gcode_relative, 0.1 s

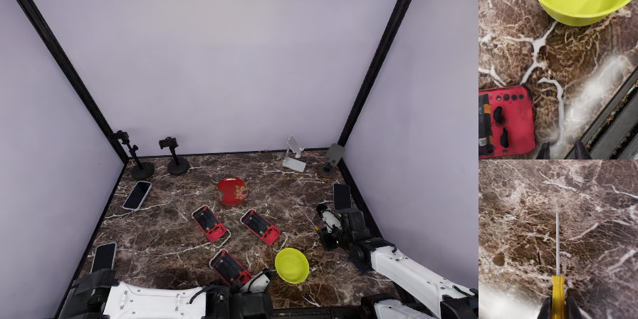R 271 -334 46, 57 24 -79, 34 -94 -4, 11. L 66 -59 57, 29 -34 -90, -76 -65 0, 23. Camera -63 -41 826, 68 0 -73, -3 -100 -3

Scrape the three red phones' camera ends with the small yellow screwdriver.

T1 G91 G1 X-0.2 Y-0.1 Z-5.5 A0.0 B0.0 C0.0 S0.0
T2 G91 G1 X0.2 Y-0.4 Z0.9 A0.0 B0.0 C0.0 S24.0
